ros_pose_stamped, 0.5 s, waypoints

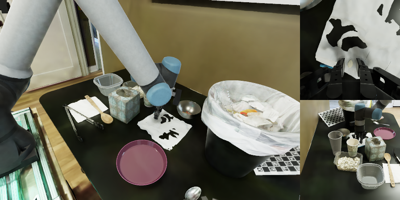R 564 -73 27, -3 16 -99, -82 -56 -6, 24. Camera 133 -492 528, 55 61 -57, 76 -64 5
pose: {position: {x: 0.5637, y: -0.0733, z: 0.0269}, orientation: {x: -0.883, y: 0.463, z: 0.052, w: 0.062}}
gripper: {position: 0.0238}

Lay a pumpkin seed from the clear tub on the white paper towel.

pose: {position: {x: 0.5630, y: -0.0725, z: 0.0264}, orientation: {x: -0.882, y: 0.465, z: 0.052, w: 0.061}}
gripper: {position: 0.0000}
